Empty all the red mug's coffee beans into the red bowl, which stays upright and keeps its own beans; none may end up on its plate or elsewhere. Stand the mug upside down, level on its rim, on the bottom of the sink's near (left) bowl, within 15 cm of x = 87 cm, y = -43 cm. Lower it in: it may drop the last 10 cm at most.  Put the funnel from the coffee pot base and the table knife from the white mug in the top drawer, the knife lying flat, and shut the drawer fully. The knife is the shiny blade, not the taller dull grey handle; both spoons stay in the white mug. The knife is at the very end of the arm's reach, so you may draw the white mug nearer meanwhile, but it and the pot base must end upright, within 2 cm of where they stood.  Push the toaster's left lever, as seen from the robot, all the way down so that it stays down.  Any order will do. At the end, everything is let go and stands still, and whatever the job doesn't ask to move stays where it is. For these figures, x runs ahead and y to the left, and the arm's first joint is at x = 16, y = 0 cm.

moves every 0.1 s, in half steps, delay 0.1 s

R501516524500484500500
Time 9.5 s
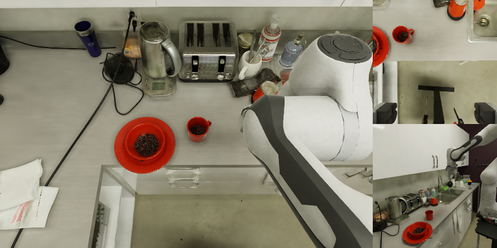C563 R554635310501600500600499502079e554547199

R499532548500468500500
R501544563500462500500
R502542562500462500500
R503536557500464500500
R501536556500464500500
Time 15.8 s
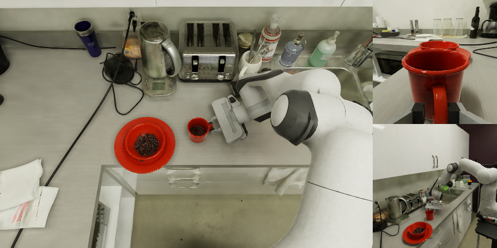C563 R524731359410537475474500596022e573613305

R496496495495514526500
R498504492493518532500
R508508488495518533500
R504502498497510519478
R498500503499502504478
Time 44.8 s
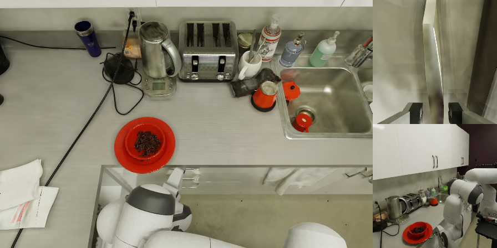C563 R496760326543514589506401512026e476637252

R502500508500498500495
R499500504500498500495e503498509
R499500502500498500495e502498508
R501500503500500500495
R498498503500500500495
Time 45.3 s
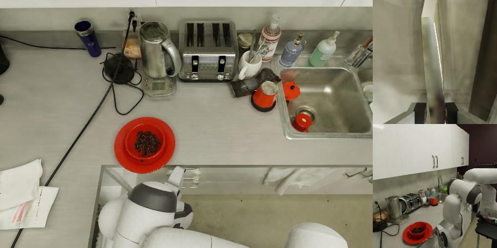C563 R497760327542514590506401513017e477637253

R497498501500500500495
R497494501500500500495
R497494501500500500495
R497494501500500500495
R497494501500500500509
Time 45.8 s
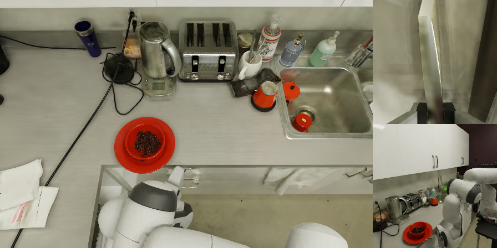C563 R497760327542515589506401513014e477636254

R497494501
R497494501
R497494501
R497494501
R497494501
R497494501
R497494501
R497494493503502499490
R497494486
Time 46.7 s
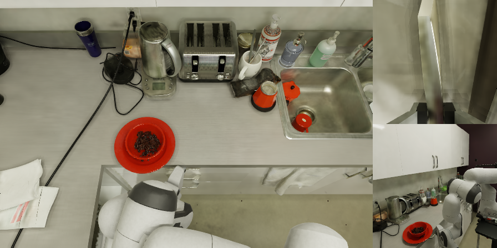C563 R497760327543515589506401514014e477636254

R499494473504508498490
R499494466504512498490
R500494454504516498490
R499494451506516499490
R498494441506520499490
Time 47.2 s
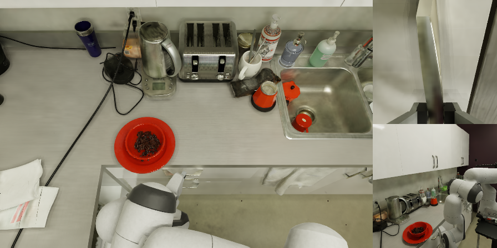C563 R497760315553513584507401511014e476635252

R500494435504522498490
R499494430504524498490
R499494430504524498490
R500494432504524498490e500498500
R498494434501522498490e500498500
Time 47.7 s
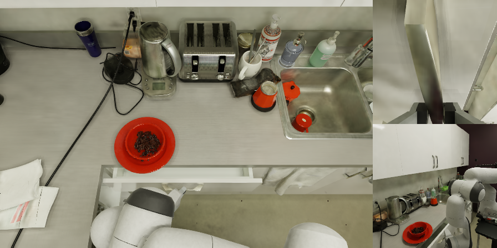C563 R497760299567511573507401509015e475635250

R498494434501516498490
R500494432503512499490
R499492430503508499490
R498492427503506499490
R499492430
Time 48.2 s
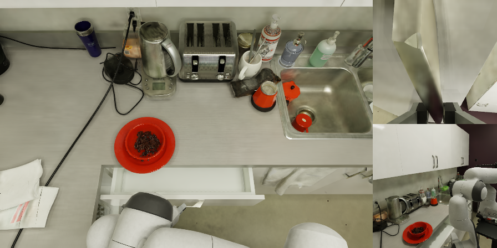C563 R497760280574511567508401508015e474635246

R499492430
R499492430503504499490
R499492430503506499490
R499492437503506499490
R500492447
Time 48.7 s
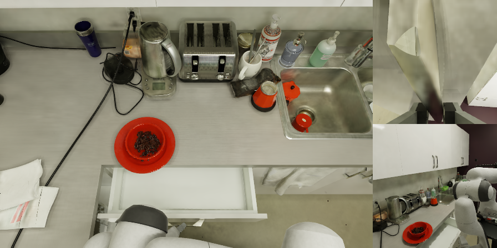C563 R497760264575512565509401509015e473635241

R499492458
R498492477
R499492480
R499492480
R499492476504504498490
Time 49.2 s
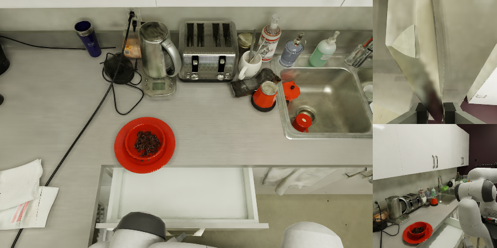C563 R497760257575512565509401508015e473636237

R499492473504504498490e497498476
R499492480e497498476
R499492483
R498492484
R498492484
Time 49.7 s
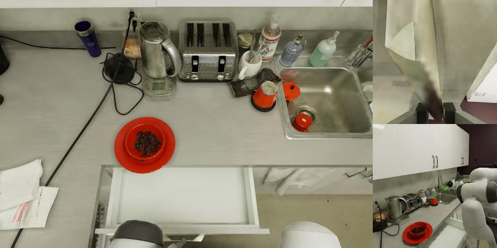C563 R497760253575511565509401508015e472636234

R499492490
R500492493
R499492497
R499492497
R499492497
R499492497
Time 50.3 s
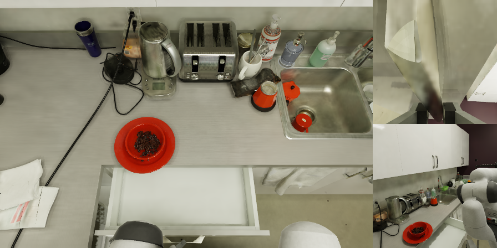C563 R497760252576511565508401507015e472636233

R499492497
R499492497
R499492497501502498525
R499492497501502498525
R499496497500502500520
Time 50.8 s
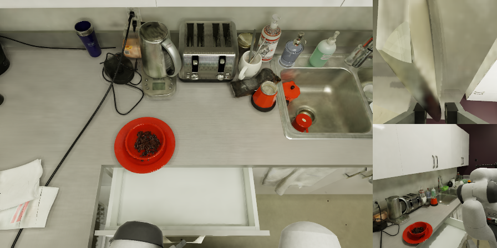C563 R497757252576508564507400505039e472636233

R501516498
R509514504
R501508503
R494502501
hold
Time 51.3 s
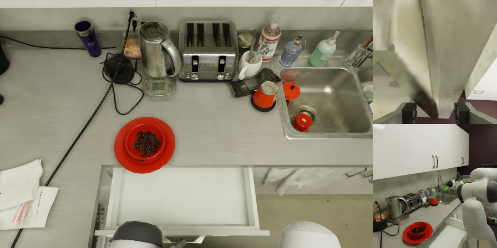C563 R497759252576510564508401506038e472636233

R482500476498500499508
R463500454498500499508
R462500453501500498505
R472466477498498503500
R483432496492496509500
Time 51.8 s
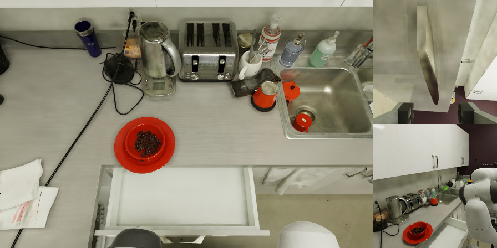C563 R490757244575511565508401507045e472631231

R483398508488496514500
R489392509487494516500
R503406524486490517493e519364522
R509412533484486520493e533362522
R517412547483484522485
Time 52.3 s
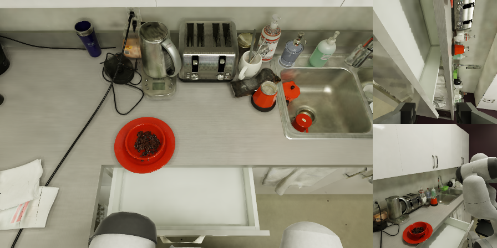C563 R487731248567530568521405521033e477601236

R521414555482484524492
R523418559481484525481
R522418558481484525493
R521416555482482524481
R522416558482482524494
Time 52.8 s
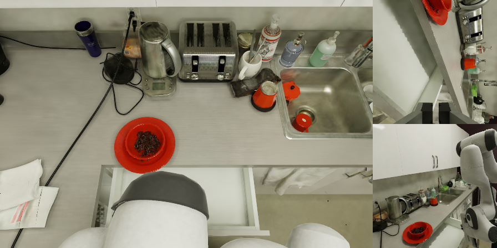C563 R491709263547554570537416540000e494570242

R514452533488490514500
R508488510495498504500
R496514492
R496506495
R499496502
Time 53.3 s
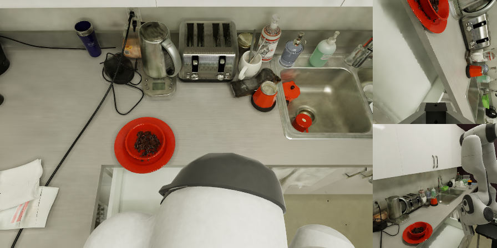C563 R493703267540560569540421546000e506559242

hold
hold
R496504502497504501500e499502504
R484512509491510503500e497506515
R468524522479518506500e495512533
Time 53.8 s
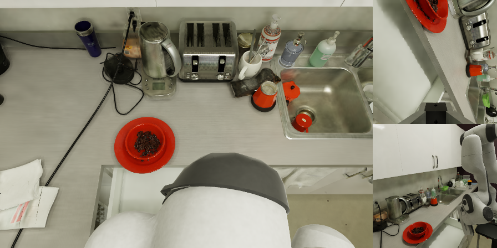C563 R492704267541563566543422547000e506559245

R452534540470524509500e495518550
R436538560464530514500e497524565
R421534586463530523500e503528574
R414528621464530532500e510532582
R418520662469530542500e520536588
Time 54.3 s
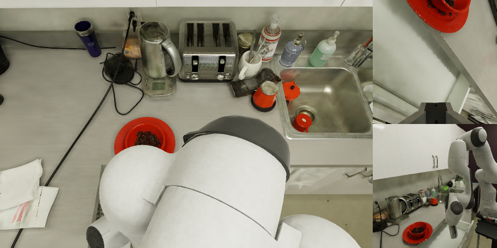C563 R474712287540586532568449552000e509565260

R432506702478526548500e530540592
R458490739492522552500e541542593
R493472765505520554500e552542588
R538456778517518550500e558544582
R580442773529516543500e565542572
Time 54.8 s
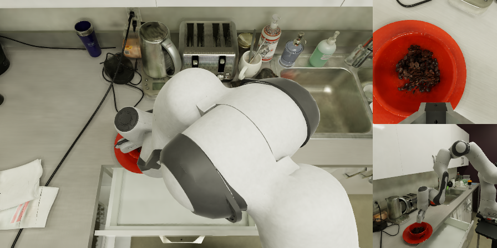C563 R469706353500597525593491535000e521574282

R613430752537514532500e567540562
R635428718539512524500e565538551
R641430681538512516500e559534542
R628440639535510509500e549530531
R596456593526506505500e534522521
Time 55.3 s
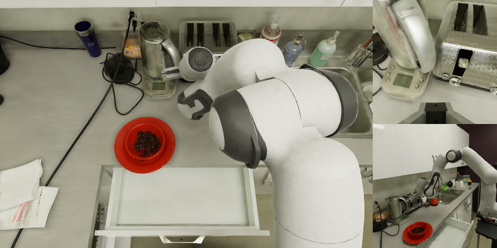C563 R506686408487581557598501522000e536582295

R555476551515502503500e518514512
R514494514e502506504
R491500499
R496502499
hold
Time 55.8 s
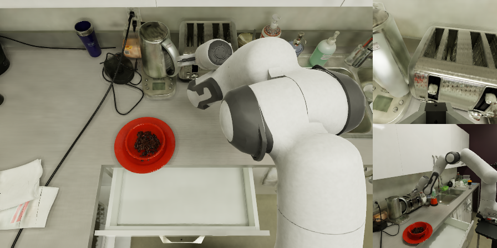C563 R513683414486577563598501521000e540585297

hold
hold
hold
R493518522507500500500
R487538544515500503500
R480552559519502503500
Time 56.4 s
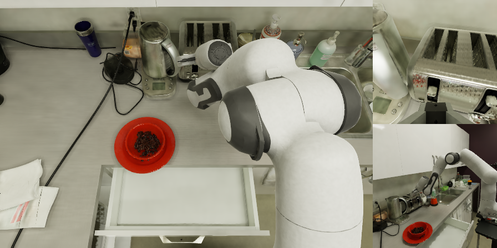C563 R511688420485572567598500521000e538592300

R483550558518502505500
R487536549515500503500
R490538539513500502500
R497544515507500500500
R494546498
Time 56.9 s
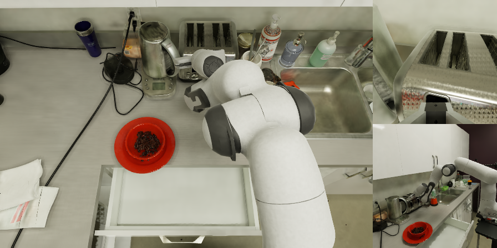C563 R508699428484565574598500521000e534610305

R498540489
R501544488
R501550484
R500544486
R501536488
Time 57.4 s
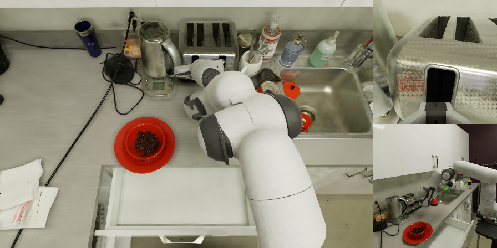C563 R508708426484564575598500521000e532617306

R501528488
R501530488
R501528488
R501530488
R501528488
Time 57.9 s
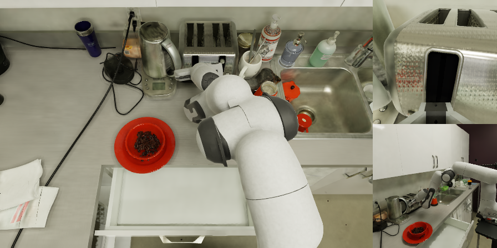C563 R508712425484564575598500521000e532620306

R501528488
R501526488
R501526488
R501526488
R501526488
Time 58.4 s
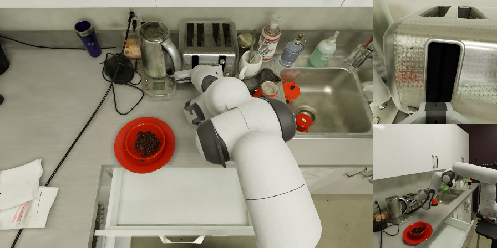C563 R508713425484563576598500521000e531619305

R501526488
R501526488
R501526488
R501526488
R499526490
R501526488
R509506472
R517486453
R536476447494502498514
R544464467496502499506
R558484486491504499507
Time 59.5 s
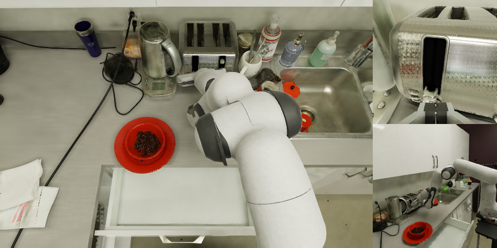C563 R516709417486566573598500519005e534611305

R566500491490504501500
R568504495490502501514
R567500497488502499508
R566498498488504499511
R564498497488504499507
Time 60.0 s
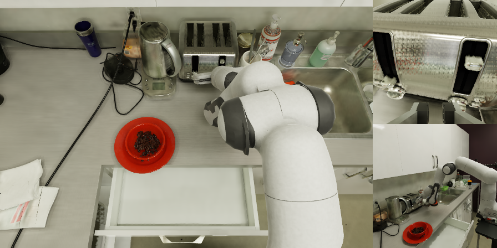C563 R533709416489573568599500516016e546605306

R564502495488504499511
R568502495488502499508
R569500498489502498511
R567500497490504501507
R534498499494502501505
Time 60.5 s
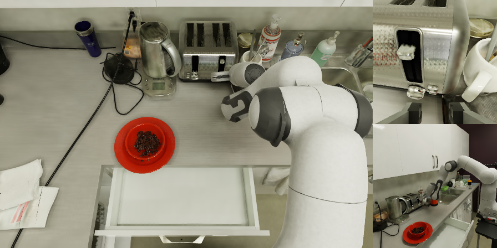C563 R551710415493579561599500511031e559602305

R527498499496500499508
R532502500494502498508
R546500500491502499505
R529498500
R516498498497500501507
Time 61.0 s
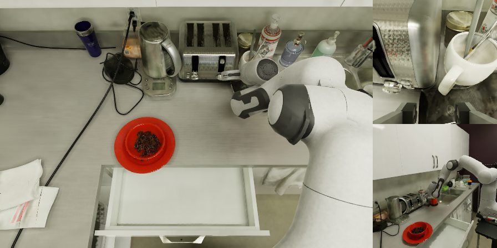C563 R560710415494582557599500510038e568602304

R513500499498500499507
R520500499496502499505
R522498500
R514498500
R512500501
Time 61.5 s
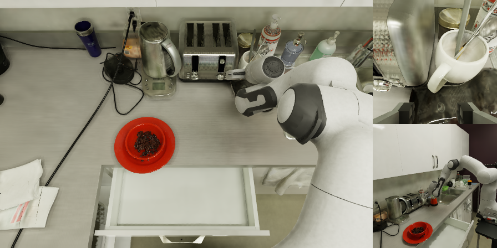C563 R564710415495583555600500509043e571601303

R513500499497500501500
R514500500
R509498501
hold
hold
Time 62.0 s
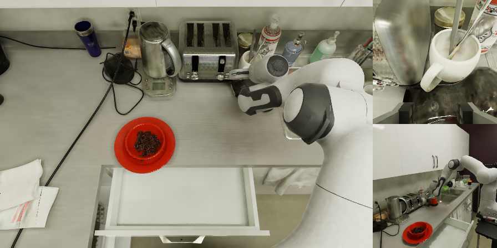C563 R567710415495584554600501509043e574602303

hold
hold
hold
R490524515497502498500
R482548531494500498500
R481554540
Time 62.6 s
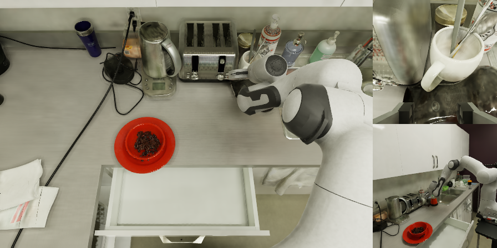C563 R564716418495585552600500509043e573607304

R490544537497500501500
R503530528
R498524528
R509518518
R521514509497500501500
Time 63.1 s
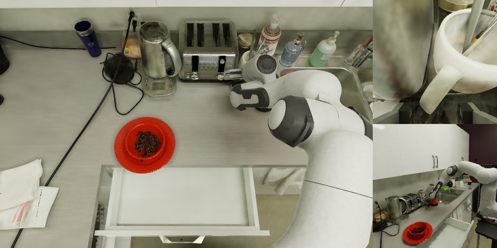C563 R565724424496586551600500509043e573619306

R534502499493500500500
R541496496493500500500
R541496496493500500500
R539498495493500500500
R522498500
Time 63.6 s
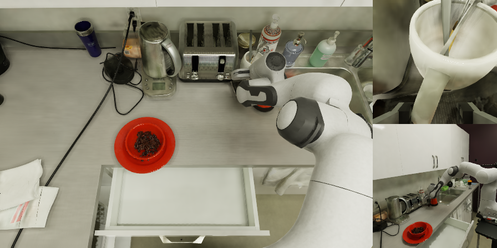C563 R575724423496589545600500508044e577621305

R518498502497498501500
R518500502496498499500
R526498501
R516498501
R506500502497500501500
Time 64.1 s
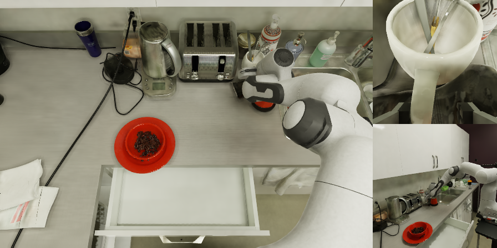C563 R580723423497590543600500508044e580621304

R508500503
R512498503497498501500
R513500502
R513500502497500501500
R513500502
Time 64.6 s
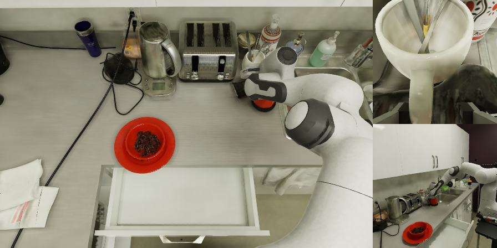C563 R584723424497591541600500508044e581622303

hold
hold
hold
hold
hold
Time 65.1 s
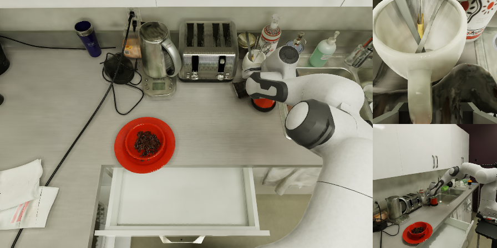C563 R584723424497591541600500508044e581623303

R492502509503498502495
R487502516508498503495
R488504518509498501500
R494504508
R494502508503500499496
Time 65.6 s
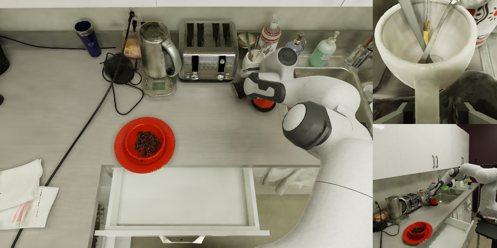C563 R582724427495589545600501510036e580626304

R493500510506500499500
R491502513507500500500
R489506512507498500500
R496502509
R499500504502500501470
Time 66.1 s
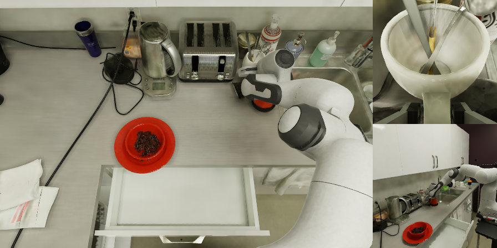C563 R580724429494587549599500511023e579629304

R499498502500500500470
R498500499500500500484
R498500499500500500493
R498500499500500500493
R498500499500500500493
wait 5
R502472501
R502442501
